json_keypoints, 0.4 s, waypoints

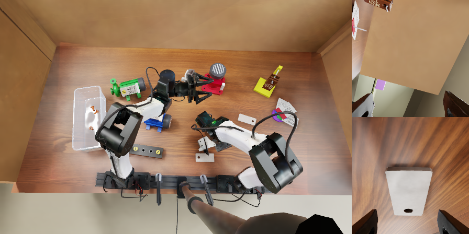R 195 -179 38, 12 -34 -93, 93 37 -1, 55. L 360 -95 245, 13 -99 -2, 35 3 94, 63. Camera -37 23 930, 36 2 -93, 4 -100 -1
{"right": {"points": [180.4, -138.5, 150.1, 159.9, -192.6, 38.4, 230.0, -165.0, 37.6]}, "left": {"points": [344.4, 24.3, 247.8, 374.1, -93.6, 284.0, 345.2, -95.7, 206.6]}}

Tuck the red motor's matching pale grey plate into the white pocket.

{"right": {"points": [179.2, -138.3, 126.1, 158.3, -190.3, 13.4, 229.0, -163.1, 13.2]}, "left": {"points": [344.1, 24.3, 248.0, 374.3, -93.5, 284.7, 345.1, -95.7, 206.4]}}
